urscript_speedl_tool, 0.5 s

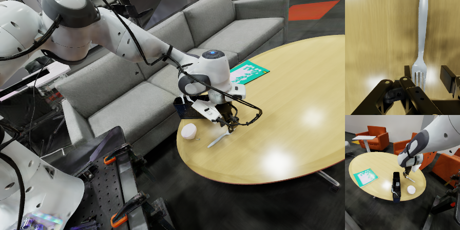R 45 581 553, -3 100 0, -48 -1 88, 48. Camera 618, -21 60 77, 94 33 0

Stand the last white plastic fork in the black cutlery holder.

speedl(in_tool([0.000, 0.001, 0.022, 0.00, 0.00, 0.00]), a=5)
rq_move(116)
